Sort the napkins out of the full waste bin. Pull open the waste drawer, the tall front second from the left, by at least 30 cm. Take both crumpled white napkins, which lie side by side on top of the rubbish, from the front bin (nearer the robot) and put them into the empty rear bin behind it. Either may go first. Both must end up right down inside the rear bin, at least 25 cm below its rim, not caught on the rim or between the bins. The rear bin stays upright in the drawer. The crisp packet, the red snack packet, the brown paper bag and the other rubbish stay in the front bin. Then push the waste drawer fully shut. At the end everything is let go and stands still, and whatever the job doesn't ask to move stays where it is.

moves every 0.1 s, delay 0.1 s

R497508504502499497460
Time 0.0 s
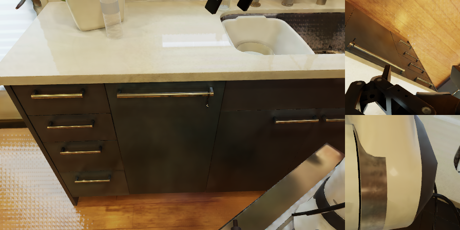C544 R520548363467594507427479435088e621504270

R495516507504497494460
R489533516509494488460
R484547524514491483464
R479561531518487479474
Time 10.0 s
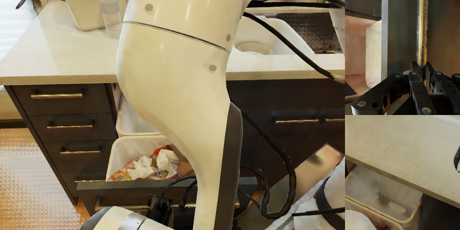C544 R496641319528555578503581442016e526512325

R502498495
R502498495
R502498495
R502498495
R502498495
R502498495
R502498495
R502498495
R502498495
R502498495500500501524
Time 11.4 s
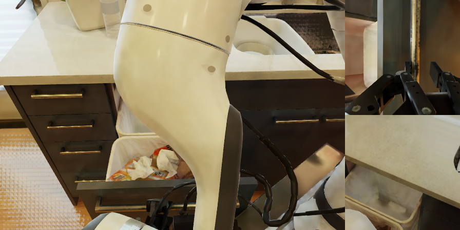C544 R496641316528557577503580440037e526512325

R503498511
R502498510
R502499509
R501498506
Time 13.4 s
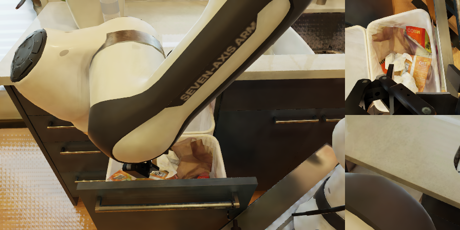C544 R491615341537589527491533406084e563487314

R500537570480502518500
R500559552481502520500
R498576536482502521500
R495585521484501520500
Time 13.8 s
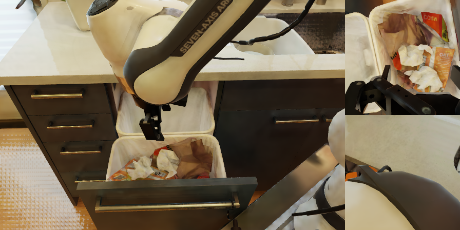C544 R493624365523597513483517403089e565488320

R492588512486501520500
R489574505488502517500
R488561501490502514500
R486539497493502509500
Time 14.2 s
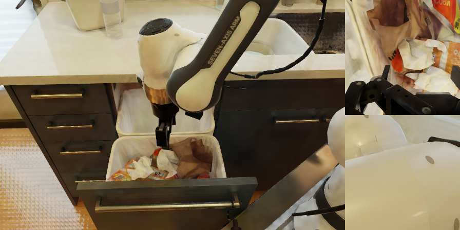C544 R496646372506600502481503402089e565494342

R484522496496501505500
R483509497498501503500
R483504498
R485503499
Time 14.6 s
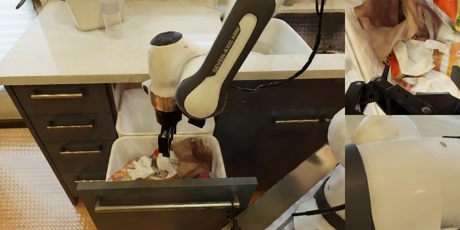C544 R496653371502600497480498402089e564499350

R488504499
R490505500
R494505500
R496504500
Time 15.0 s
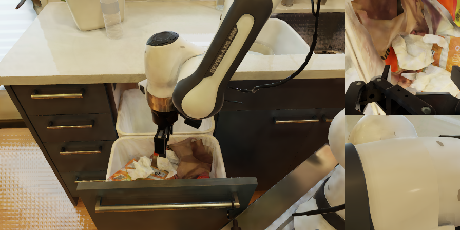C544 R493653371501600497479498402089e563499351

R499503500
hold
hold
hold
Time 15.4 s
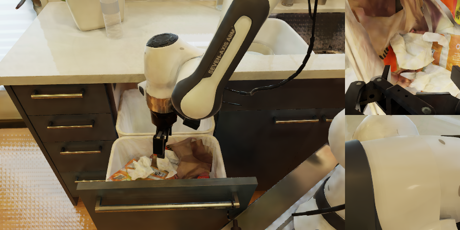C544 R492654371500600496479496402089e563501353

R501498500
R501498500
R501498500
R501498500
R501498500
R501498500
R503506500500499500500
R505514499500498500500
R507525498500497500500
R508535495499497500500
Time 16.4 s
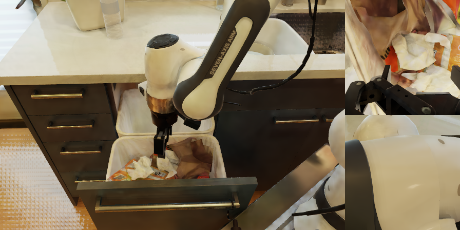C544 R493655371500600497481498402089e562501353

R506540493
R503541493
R499540496
R497539498
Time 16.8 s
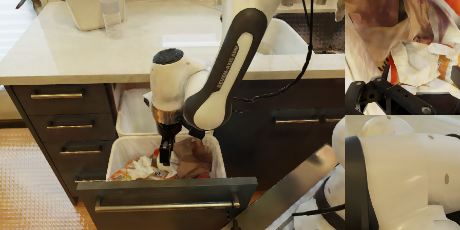C544 R495664370501600498483498401089e558506357

R496537499
R496535499
R496527499
R497519500
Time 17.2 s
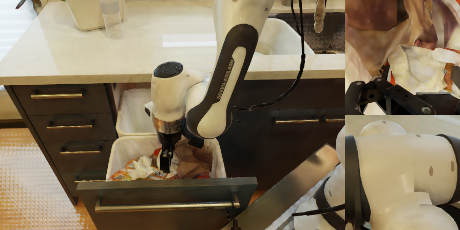C544 R495672370501600497483497401089e553511361

R497512500
R498508501
R499507501500500500460
R500507500500500500460
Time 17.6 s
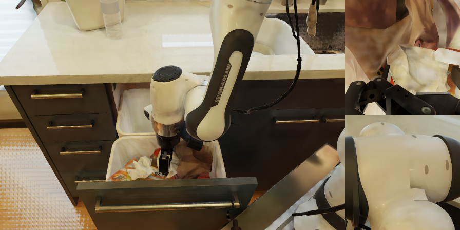C544 R495674370500600497483497402087e552514362

R500506499500500500460
R499505499499500500460
R499503499499500500460
R500502499499500500460
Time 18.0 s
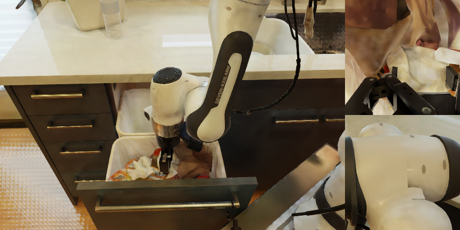C544 R495676370500600497483497402068e551514362

R500501499500500500460
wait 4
R500493499
R500486499
R500470500
R501454500500501500490
R504440506501508499490
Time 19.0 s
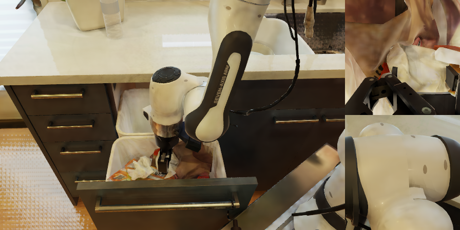C544 R492674369499600496482496402068e552513362

R513431511503513497490
R518430517506521496490
R522432519507527495490
R523443515507526495490
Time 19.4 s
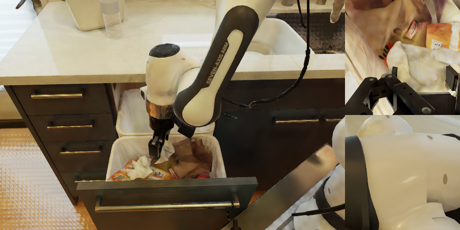C544 R489659374495600497466496406068e559505356

R522453510506523494490
R521468503504515495490
R520480498502508495490
R519488496501504495490
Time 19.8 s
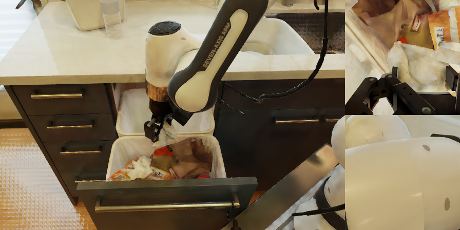C544 R490647378496600503448500415068e562497346

R518492496500503495490
R517492496500502496490
R516492497500502496490
R513492497501501497490
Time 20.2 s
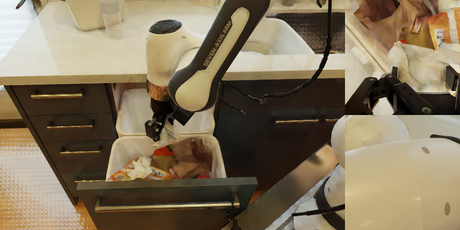C544 R491647378497600502445501416068e563496344

R510493499
R505495499
R502497500
hold
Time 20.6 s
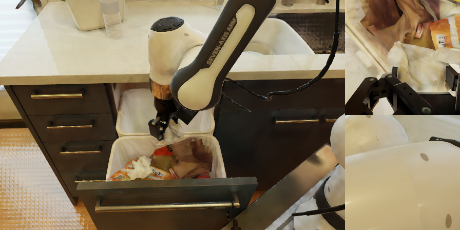C544 R494645377500600504445503417068e564494341

R498501501
R498502501
R498502501
R498502500
R498502500
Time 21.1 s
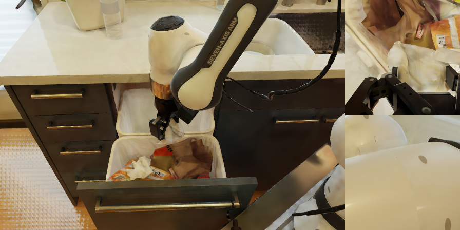C544 R495644377500600504445504417068e564494341

R498502500
R498502500
R498502500
R498502504501505501490
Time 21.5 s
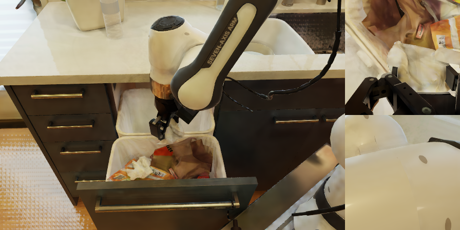C544 R495644377500600504445504417068e564494341

R497502508503510502490
R497502517507522505490
R495501524511531508490
R494500529515540510490
R494499528515540510490
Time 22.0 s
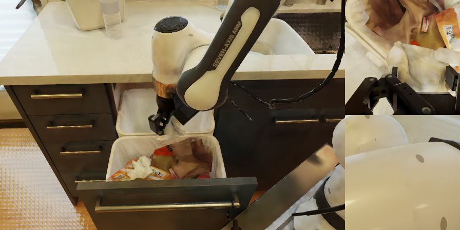C544 R495645382498599510429506430068e563494341

R493498522512534509490
R492499525513533510490
R492499521510525508490
R492501526512528509490
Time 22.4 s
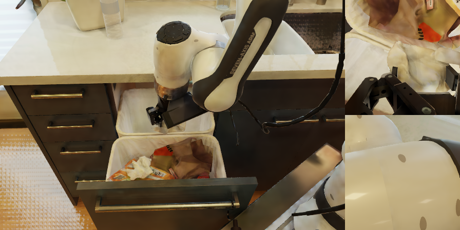C544 R496644390497597524410508458068e560495340

R492503521510523508490
R492508532513523508490
R493509529512517506490
R494514543516520507490
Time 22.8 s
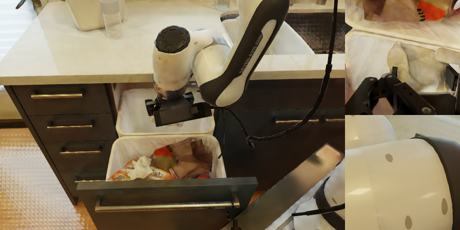C544 R495644397497594535402504480068e557496340

R494520554520515506490
R493525565523510505490
R492535562520505503490
R491544555515503503490
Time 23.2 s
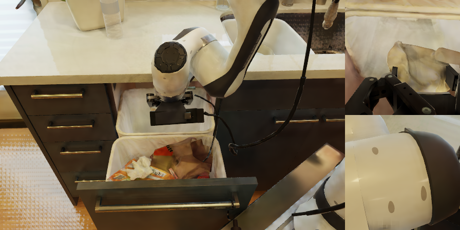C544 R495647412499585553400502494068e551501344

R490552542509501502490
R490557532505501502490
R491559526
R492559524
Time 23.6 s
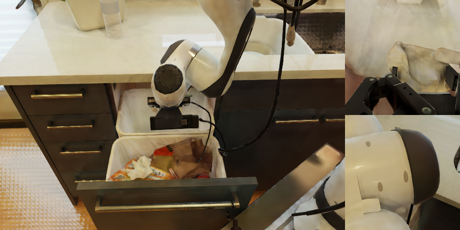C544 R494659424499579561400502496068e543512352

R493552521
R494546519
R494532514e496529521
R494520508e500519515
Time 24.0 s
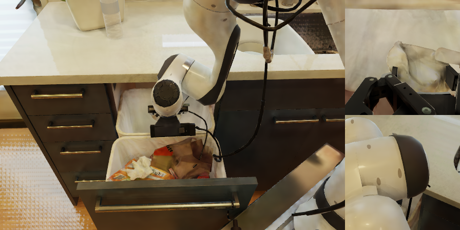C544 R494673429500579562400503497068e537522359

R494511504500499503521
R495506502500499503521
R496504500500499502521
R496504499500499502513
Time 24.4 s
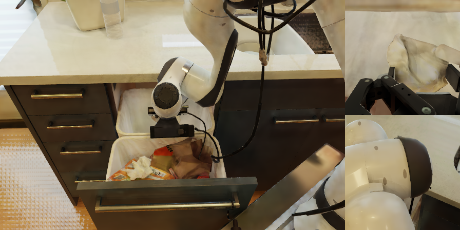C544 R493675431499579562400502497080e538526362

R497505498
R499505498
R500504499
hold
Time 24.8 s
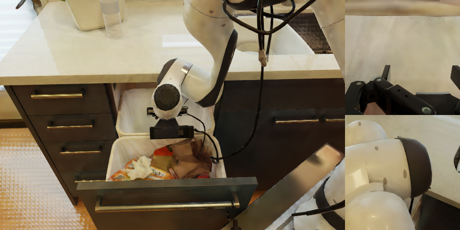C544 R492676430498579562400500496089e537526362

hold
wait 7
R500491494
R500483488
R501464475498500500500
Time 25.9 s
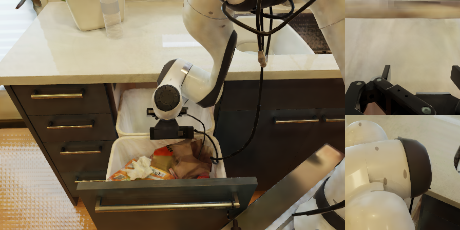C544 R492677430498579562400500496089e538526362

R503446463
R504430450496500499500
R505420441494500498500e535427449
R499424430487501498500e539431448
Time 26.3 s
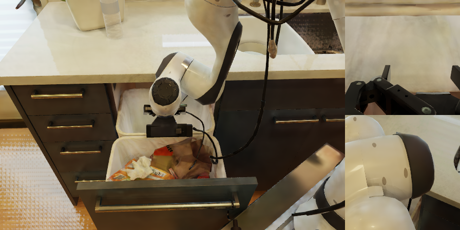C544 R490667423496580559400498497089e541518357

R495432424481502499500
R500452441483501499500
R499468444481502499500
R504483458484501498500
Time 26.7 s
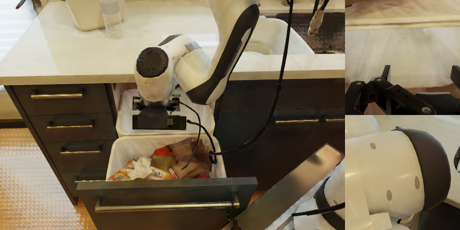C544 R484649405497589546400497500089e549503346

R497489452479502499500
R498491460483502499500
R492497449478503500500
R488503440473505499500
